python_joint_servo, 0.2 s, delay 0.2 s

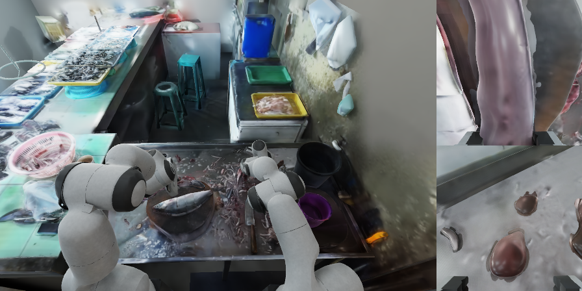R joints 24 69 -26 -75 12 160 83, 790 -282 66, 39 -23 -89, -51 -86 0, 65. L joints -9 17 0 -136 -42 154 -29, 503 233 168, 6 -31 -95, 97 23 -1, 36. Camera -86 -12 1129, 68 2 -73, 4 -100 1
right.servo_j([0.411, 1.203, -0.447, -1.306, 0.201, 2.797, 1.456])
right.gripper.move(0.065)
left.servo_j([-0.156, 0.303, -0.003, -2.374, -0.737, 2.687, -0.503])
left.gripper.move(0.036)

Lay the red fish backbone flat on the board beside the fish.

right.gripper.move(0.068)
left.servo_j([-0.148, 0.444, -0.051, -2.296, -0.849, 2.788, -0.498])
left.gripper.move(0.035)
